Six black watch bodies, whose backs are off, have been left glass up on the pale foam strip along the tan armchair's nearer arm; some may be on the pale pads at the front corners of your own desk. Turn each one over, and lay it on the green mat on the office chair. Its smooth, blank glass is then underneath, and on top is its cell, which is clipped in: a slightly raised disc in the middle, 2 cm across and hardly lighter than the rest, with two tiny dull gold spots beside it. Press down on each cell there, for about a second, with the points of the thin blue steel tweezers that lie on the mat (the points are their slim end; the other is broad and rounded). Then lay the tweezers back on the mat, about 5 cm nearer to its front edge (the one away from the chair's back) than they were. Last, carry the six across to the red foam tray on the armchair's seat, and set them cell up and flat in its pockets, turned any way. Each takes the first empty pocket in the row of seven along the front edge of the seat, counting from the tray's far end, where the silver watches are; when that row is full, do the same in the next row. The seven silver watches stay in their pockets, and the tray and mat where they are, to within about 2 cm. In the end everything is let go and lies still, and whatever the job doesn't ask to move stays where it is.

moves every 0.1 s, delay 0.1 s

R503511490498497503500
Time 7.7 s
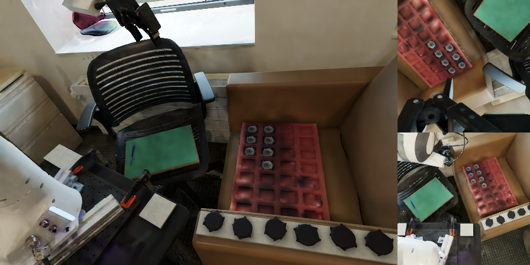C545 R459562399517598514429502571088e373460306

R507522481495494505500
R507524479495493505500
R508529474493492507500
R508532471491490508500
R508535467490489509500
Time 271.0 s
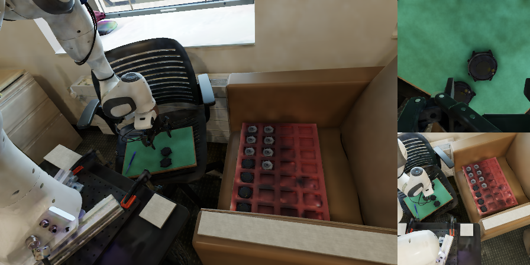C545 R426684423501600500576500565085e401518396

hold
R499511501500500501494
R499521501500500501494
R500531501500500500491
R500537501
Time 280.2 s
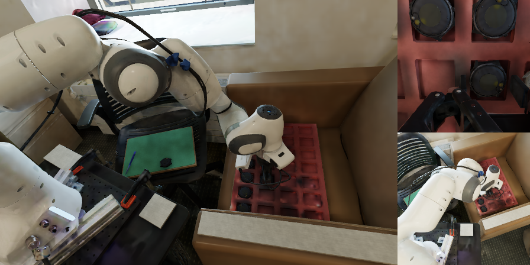C545 R531704377499600499522501597057e455552357

R485461505501500500512
R470450509501500500512
R455459512501500500514
R443470514500499501505
R438482512
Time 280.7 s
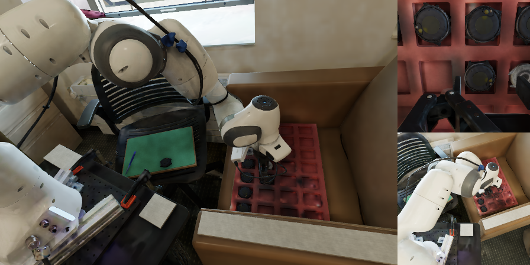C545 R527695380500600501523499597071e454543359

R450489506
R453491505
R455490505
R453489508
R462488507
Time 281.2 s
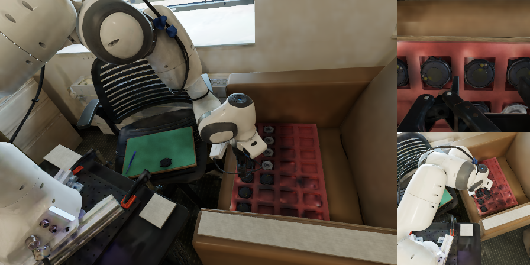C545 R509694385499600500522500598073e451534365

R461487508500501498507
R459486508500501498507
R454487509499501499506
R463487506
R463486507
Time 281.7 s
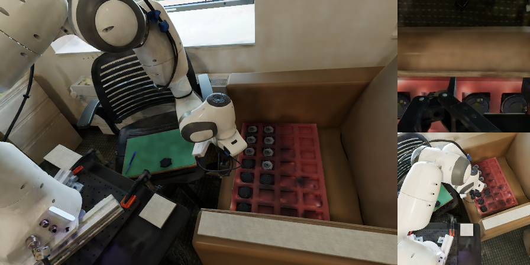C545 R492693389498600500522500598080e447529369

R462485508
R457485509
R465486506
R464485506
R463484507
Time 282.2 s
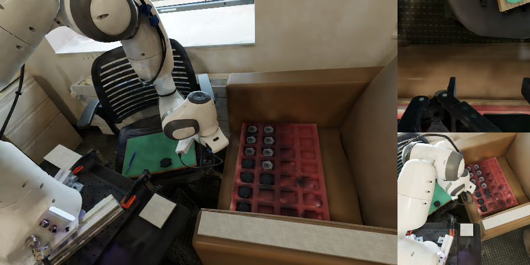C545 R478692393498600500522500598080e443526373

R458483508
R467484506
R465483507500501498506
R464483507500501498506
R459482508
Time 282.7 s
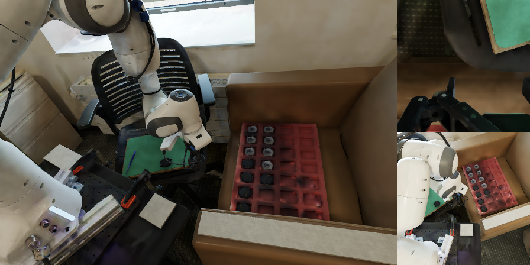C545 R466690397498600500522500598084e439523377

R468483505
R466482506
R465481507
R460480509
R469482506
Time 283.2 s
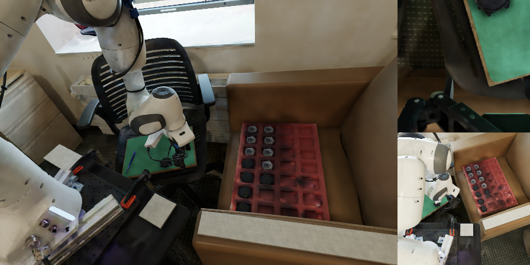C545 R450687401498600501522500598087e433519380

R468481506
R469480506
R469480506
R471481506
R481484503
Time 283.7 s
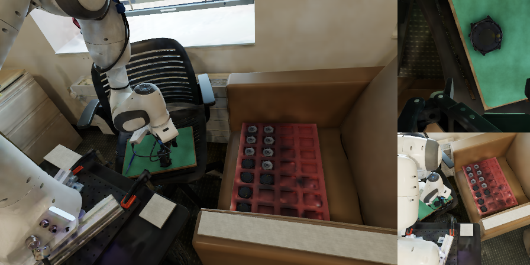C545 R438684404498600501522500598087e428516384

R485489502
R489494501
R490497502
R491498502
R492500502500501497500
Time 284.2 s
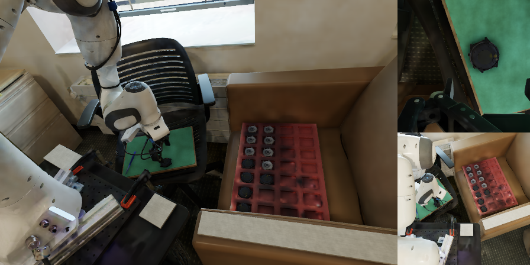C545 R431682406497600500522500598087e424515386

R493501501500501497500
R493502501500501497500
R493504501
R495504500
R498503500
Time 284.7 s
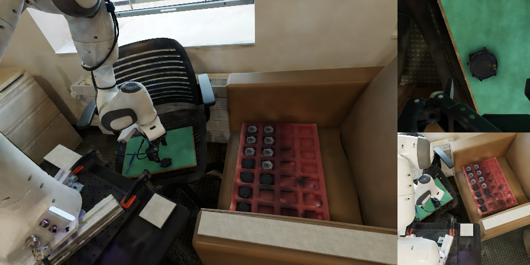C545 R427683407498600501522500598087e422516387

hold
R502501500
R502501501
R502501501
R502501501
